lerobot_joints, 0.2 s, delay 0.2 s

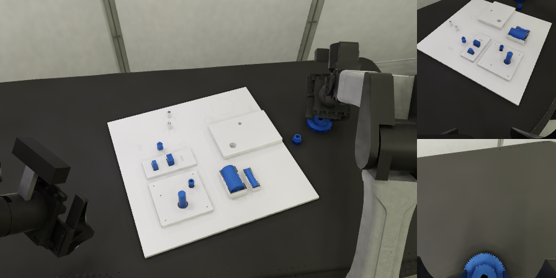R joints -15 122 86 -13 0 0, 502 -385 24, 63 -17 -76, -26 -97 0, 49. L joints 0 59 43 -36 35 35, 245 173 123, 50 -57 -65, -75 -67 2, 73. Camera -121 -5 711, 66 -10 -75, -16 -99 -1
{"right_j1.pos": -15.0, "right_j2.pos": 122.4, "right_j3.pos": 86.3, "right_j4.pos": -13.2, "right_j5.pos": -0.3, "right_j6.pos": 0.2, "right_grip.pos": 66, "left_j1.pos": -0.5, "left_j2.pos": 59.0, "left_j3.pos": 42.6, "left_j4.pos": -36.2, "left_j5.pos": 34.6, "left_j6.pos": 35.1, "left_grip.pos": 99}

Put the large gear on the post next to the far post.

{"right_j1.pos": -15.0, "right_j2.pos": 122.4, "right_j3.pos": 86.3, "right_j4.pos": -13.2, "right_j5.pos": -0.3, "right_j6.pos": 0.2, "right_grip.pos": 19, "left_j1.pos": -0.5, "left_j2.pos": 59.0, "left_j3.pos": 42.6, "left_j4.pos": -36.2, "left_j5.pos": 34.6, "left_j6.pos": 35.1, "left_grip.pos": 99}
